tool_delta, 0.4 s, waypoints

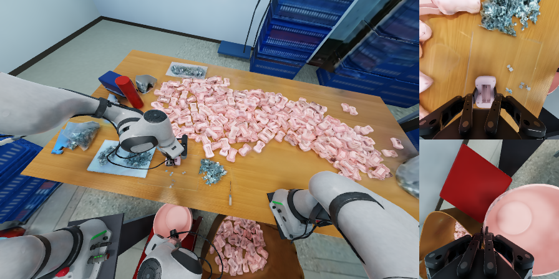R -93 802 -194, 8 100 -4, -33 7 94, 7. L -153 677 203, 1 99 -14, 7 -14 -99, 44. Camera 699, 7 89 45, 100 -8 0

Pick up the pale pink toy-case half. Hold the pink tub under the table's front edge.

R520541475502507498493 L498500497501499500512
